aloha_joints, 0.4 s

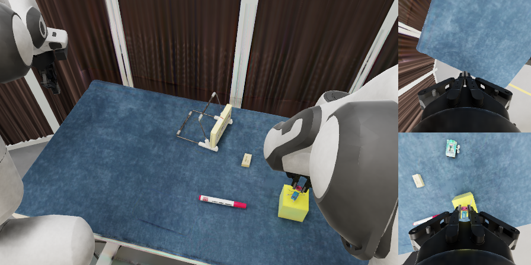R joints 23 -1 -21 -152 0 152 -27, 424 -235 117, 1 1 -100, -27 -96 -1, 17. L joints 23 15 8 -114 -2 129 49, 513 560 204, 0 1 -100, -88 -48 -1, 1. Camera -99 -95 872, 63 18 -75, 28 -96 0
[0.406, 0.259, 0.144, -1.996, -0.043, 2.256, 0.857, 0.01, 0.402, -0.013, -0.371, -2.657, 0.001, 2.653, -0.480, 0.20]

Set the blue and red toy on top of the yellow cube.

[0.406, 0.259, 0.144, -1.996, -0.043, 2.256, 0.857, 0.00, 0.406, 0.007, -0.369, -2.652, -0.007, 2.661, -0.467, 0.00]
